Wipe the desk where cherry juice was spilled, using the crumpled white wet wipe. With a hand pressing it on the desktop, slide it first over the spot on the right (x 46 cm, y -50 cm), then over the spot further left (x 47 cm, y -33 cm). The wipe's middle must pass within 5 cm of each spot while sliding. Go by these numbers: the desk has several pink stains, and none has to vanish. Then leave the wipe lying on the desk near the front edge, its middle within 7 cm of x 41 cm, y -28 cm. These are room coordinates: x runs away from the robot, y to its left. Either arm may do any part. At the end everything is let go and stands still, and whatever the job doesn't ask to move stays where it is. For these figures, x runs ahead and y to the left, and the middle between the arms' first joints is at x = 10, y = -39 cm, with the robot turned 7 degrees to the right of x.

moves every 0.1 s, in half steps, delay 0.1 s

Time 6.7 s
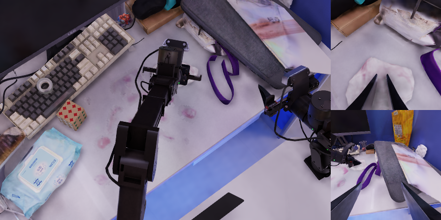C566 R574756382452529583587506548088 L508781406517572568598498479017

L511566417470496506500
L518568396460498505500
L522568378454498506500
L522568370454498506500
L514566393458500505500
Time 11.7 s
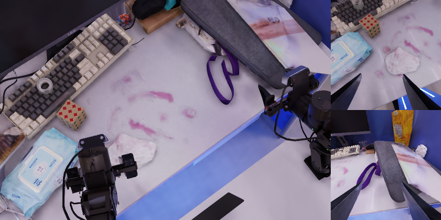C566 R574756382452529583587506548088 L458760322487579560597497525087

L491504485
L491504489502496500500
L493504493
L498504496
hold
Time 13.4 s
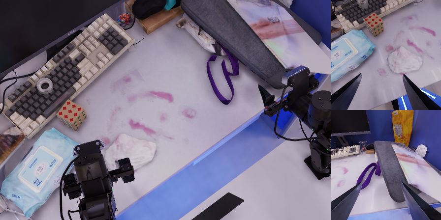C566 R574756382452529583587506548088 L457760320485578561596497527087

hold
hold
hold
hold
hold
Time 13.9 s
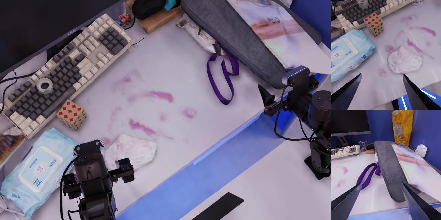C566 R574756382452529583587506548088 L457760320485578561596497527087

done
